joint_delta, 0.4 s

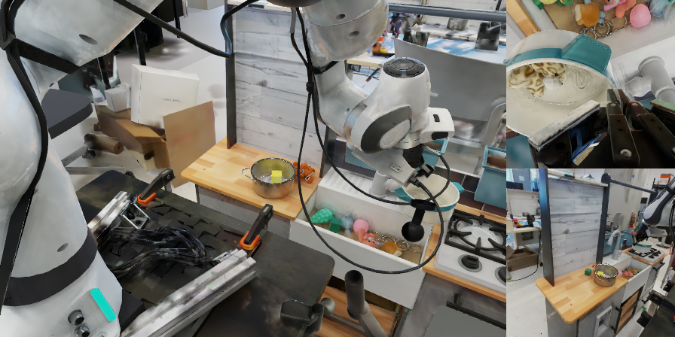R joints -32 54 5 -98 -1 176 -7, 660 -334 121, 37 -15 -92, 38 93 0, 6. Camera -134 -390 663, 69 43 -58, 52 -85 -1

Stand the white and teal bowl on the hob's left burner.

R461574518650492416458495
